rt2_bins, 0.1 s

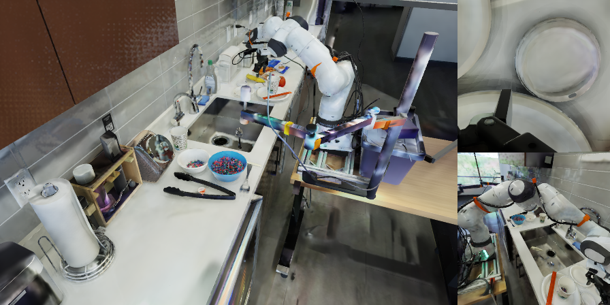R 516 -544 94, 3 -4 -100, -22 -97 3, 88. Camera -17 1316 868, 31 -74 -60, -92 -38 0

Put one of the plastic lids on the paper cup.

0 128 128 127 129 128 129 0
